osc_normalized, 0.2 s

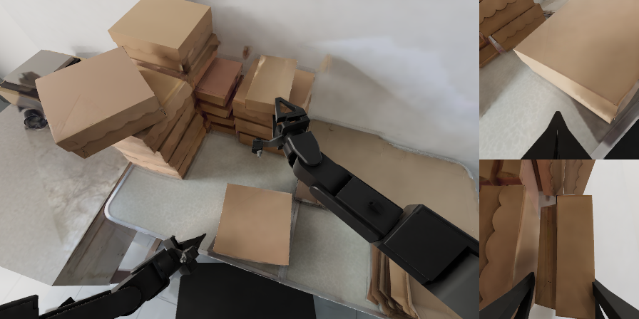R 608 -74 283, 95 32 5, -6 3 100, 52. L 334 133 57, 65 -63 -43, -76 -52 -38, 0. Base. Camera 218 25 692, 50 0 -86, 0 -100 0

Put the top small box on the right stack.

[-0.053, -0.128, 0.000, 0.001, -0.003, 0.004, 0.01, 0.000, 0.000, 0.000, 0.000, 0.000, 0.000, 1.00, 0.000, 0.000, 0.000]
